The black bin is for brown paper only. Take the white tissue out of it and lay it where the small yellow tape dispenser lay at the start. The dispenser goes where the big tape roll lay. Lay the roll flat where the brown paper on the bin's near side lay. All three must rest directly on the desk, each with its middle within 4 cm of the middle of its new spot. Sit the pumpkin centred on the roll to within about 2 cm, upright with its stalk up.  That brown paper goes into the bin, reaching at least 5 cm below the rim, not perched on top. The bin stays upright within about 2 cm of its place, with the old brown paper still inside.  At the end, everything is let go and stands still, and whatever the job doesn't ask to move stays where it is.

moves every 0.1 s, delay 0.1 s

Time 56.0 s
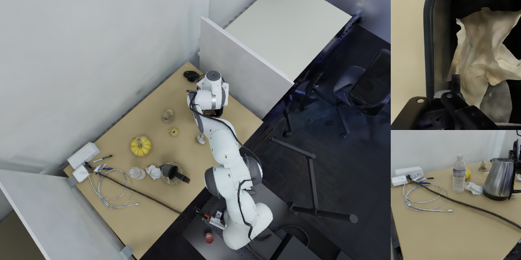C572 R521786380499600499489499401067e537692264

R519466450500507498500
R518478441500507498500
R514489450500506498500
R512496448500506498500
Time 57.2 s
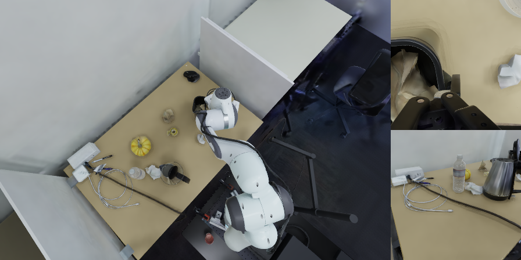C572 R529776348500600497474497403067e553674237

R506521457503505499495
R507527454503506499495
R505522462503504499500
R506523462504504499500
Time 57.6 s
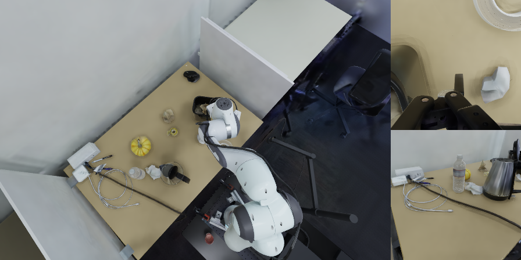C572 R531782338500600497470497405062e558672231

R509525462504505500500
R511529458504506500500
R509523465503504500500
R512524465503504500500
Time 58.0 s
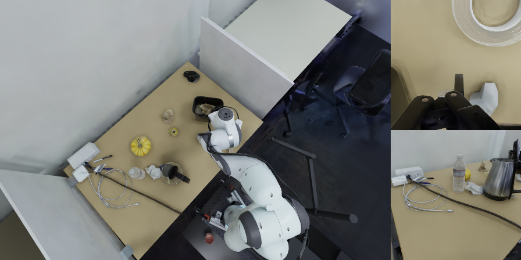C572 R533788330500600497466497406062e562671227

R514525465504505500500
R517527464504505499500
R514523468503504499500
R512520471503504500500
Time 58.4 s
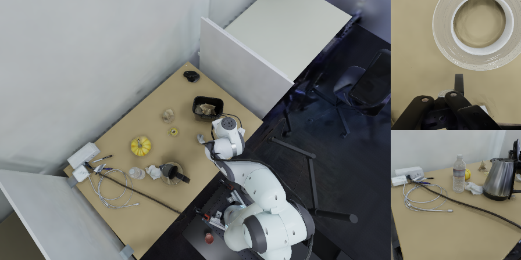C572 R538797321500600497461497408062e565670223

R510516475504503500500
R510515478504503500500
R508514479504503500500
R506511481503502500500
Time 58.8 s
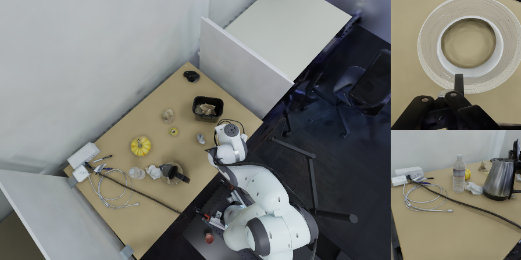C572 R542802315500600497458497409062e567670221

R505509484503502500500
R504508486503501500500
R504508487503501500500
R504508487503501500500
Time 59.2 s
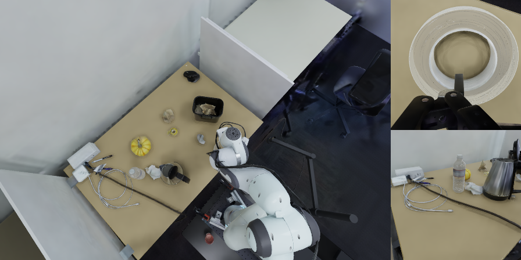C572 R543804312500600497456497410062e568670220

R504508487503501500500
R503506489503501500500
R502504491504501500500
R500502492504501500500
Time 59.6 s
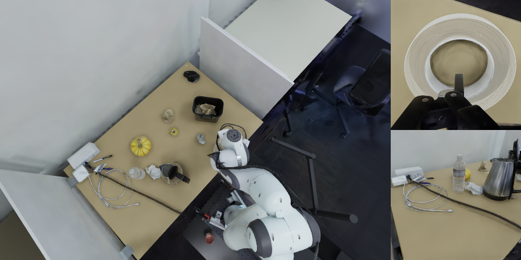C572 R545806310500600497456497410062e568670220

R500501493503500500500
R499501493
R499501493
R499501494
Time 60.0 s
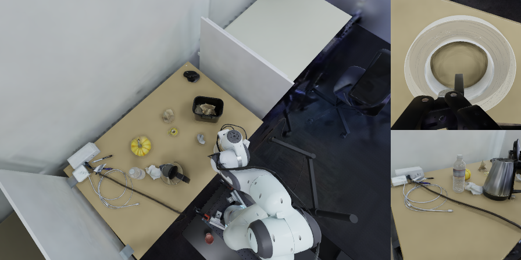C572 R545806310501600498455498410062e569670219

R498501495
R498500497
R498500499
hold
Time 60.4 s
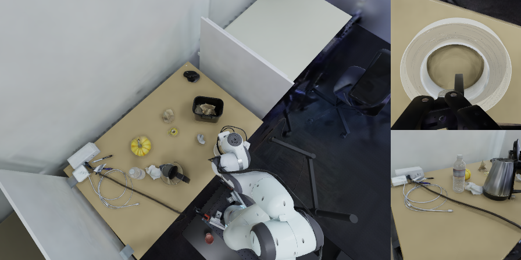C572 R545806308500600500455500410062e571670217

hold
R500501502
R500501502
R501501502
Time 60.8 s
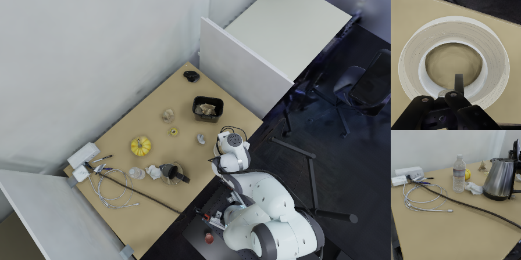C572 R545806308500600500456500410062e571670217

R501501502
R501501502
R501501502
R501501502
R501501502
R501501502
R500500502
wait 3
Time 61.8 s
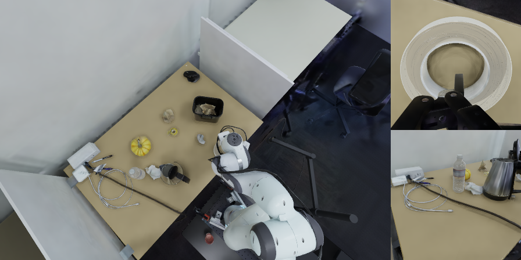C572 R545806309500600500455500410062e570670218

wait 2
R494512497
R490522495
R490523494
R491527493
R494526494
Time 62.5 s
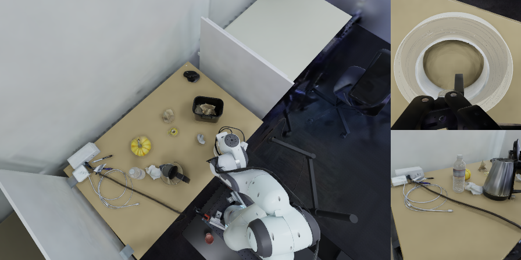C572 R543810308501600500457501410062e568670221

R495524495
R497522495
R498519496
R499513496
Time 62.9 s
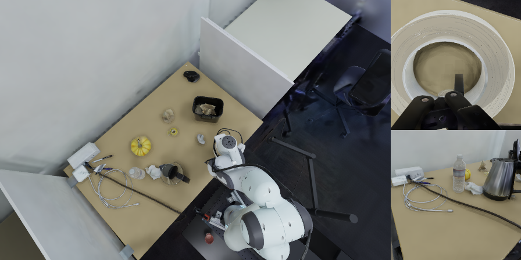C572 R542816308502600500456501410062e564671226

R499511496
R500510497
R500510497
R500511497
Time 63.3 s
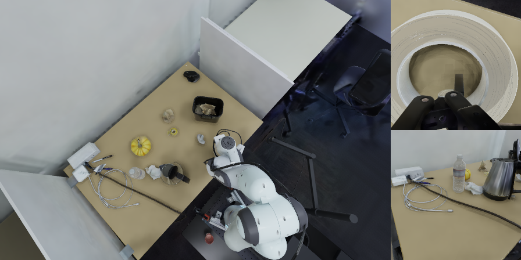C572 R541820308502600500454501411062e561671229

R500510496
R500508496
R501505496
R501503497
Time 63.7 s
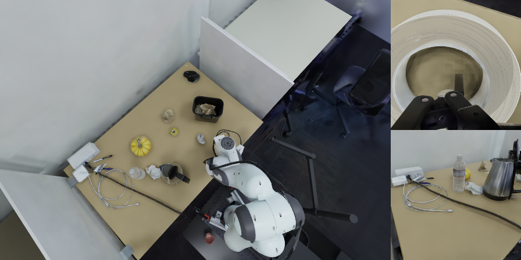C572 R541822308502600499455500411062e559672231

R500502497
R500501497
R500501497
R500501496500499502460
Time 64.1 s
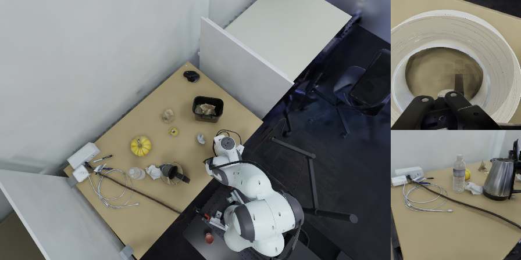C572 R541822308502600499455500411062e558672232

R500501497500499501460
R500501497500500501460
R499500498501500501460
R499499499501500500461
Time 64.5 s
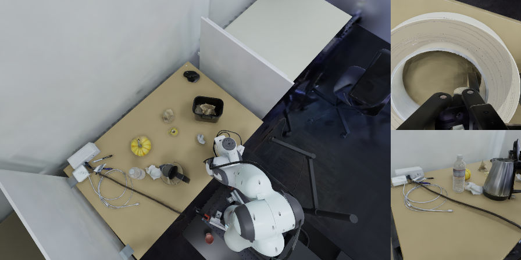C572 R541823307500600500455500410034e559672232

R499499499500500500471
R500499499500500500472
R500499499500500500472
R500499499500500500472
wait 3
R500484504
R499470510
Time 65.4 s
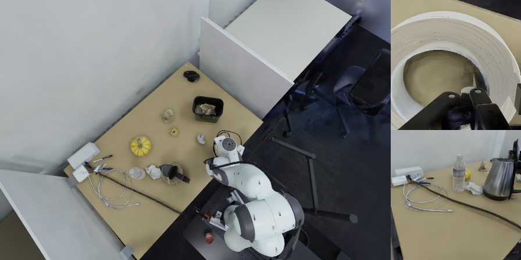C572 R541823307500600500456500410028e559672231

R500467525
R502468540
R505474551
R506484542
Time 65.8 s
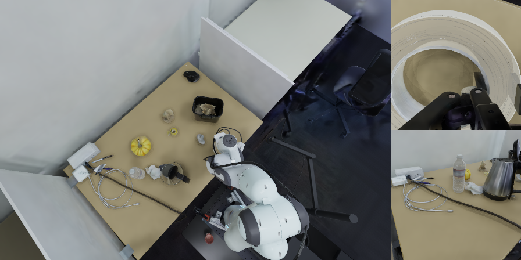C572 R540817310499600500456500410028e562671228

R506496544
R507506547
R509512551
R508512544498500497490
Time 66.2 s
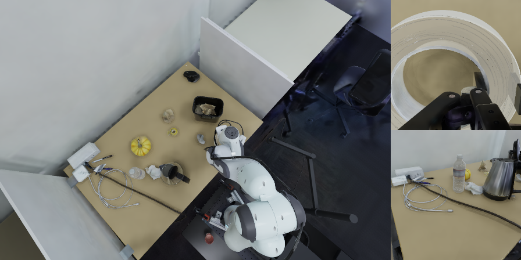C572 R541813320498600502455501411028e560672231

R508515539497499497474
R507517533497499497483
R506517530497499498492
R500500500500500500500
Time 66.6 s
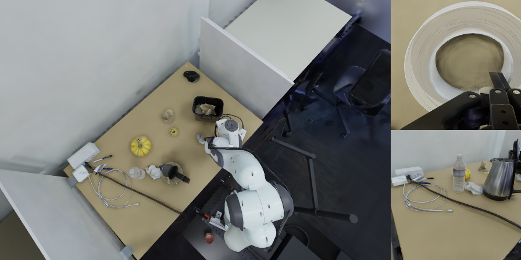C572 R543815331499600502455501411000e552674240

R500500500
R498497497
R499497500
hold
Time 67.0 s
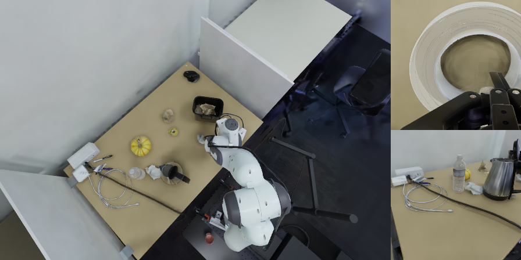C572 R544816332499600502455501411000e551675241

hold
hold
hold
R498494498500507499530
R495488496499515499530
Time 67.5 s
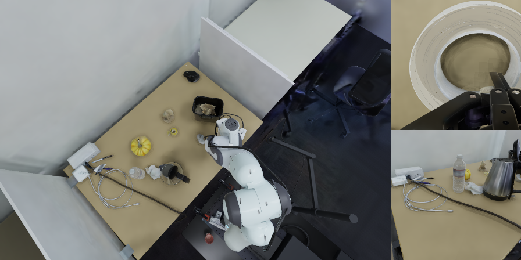C572 R544816332499600502455501411000e551675241

R491487492499520499540
R487488487498521499532
R485493484498521499536
R485497482498521499527
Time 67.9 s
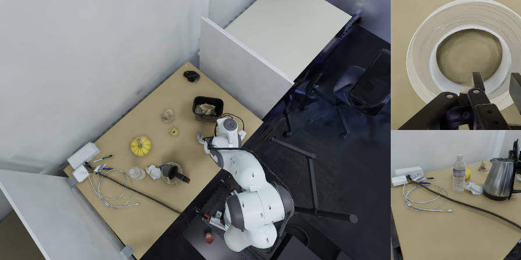C572 R542813331499600502442502418031e553674239

R489506484498516499520
R492513487498511499510
R496517493499507499500
R497519498499504499500
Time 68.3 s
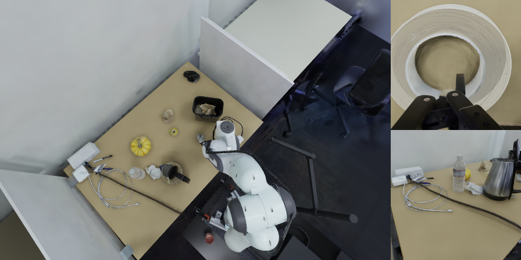C572 R538814326500600501430500429060e554673237

R497519501500503499500
R497517503
R497517504
R497516504
